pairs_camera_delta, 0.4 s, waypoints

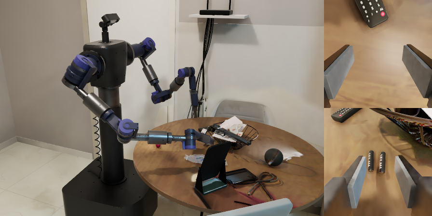R 273 200 1860, 40 24 88, 84 28 -46, 31. L 233 48 2091, 11 96 25, -2 25 -97, 52. Camera 887, 0 -94 -34

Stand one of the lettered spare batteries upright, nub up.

R: position x=-4 y=+4 z=+5 rotation rx=-0.2 ry=-0.3 rz=+0.4 grip=-2 | L: position x=+114 y=-21 z=+49 rotation rx=+3.3 ry=-22.1 rz=-2.1 grip=-1
